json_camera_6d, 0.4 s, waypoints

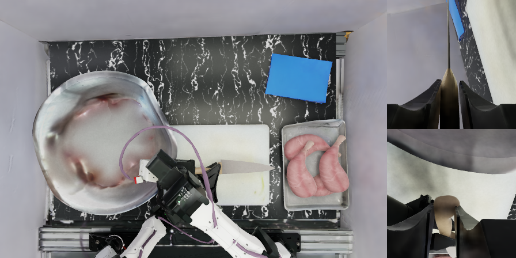R -27 132 720, -19 0 98, 7 -100 1, 25. L 78 135 750, 85 -49 18, -21 1 98, 22. Camera 852, -1 2 -100
{"right": {"position": [-0.027, 0.132, 0.720], "rotation": [-0.980, -0.070, -0.189, 0.069, -0.998, 0.011], "gripper": 0.025}, "left": {"position": [0.078, 0.135, 0.750], "rotation": [0.476, 0.874, 0.096, -0.207, 0.005, 0.978], "gripper": 0.022}}

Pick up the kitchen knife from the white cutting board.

{"right": {"position": [-0.027, 0.132, 0.720], "rotation": [-0.980, -0.070, -0.188, 0.069, -0.998, 0.011], "gripper": 0.048}, "left": {"position": [0.078, 0.135, 0.747], "rotation": [0.477, 0.873, 0.098, -0.199, -0.001, 0.980], "gripper": 0.000}}
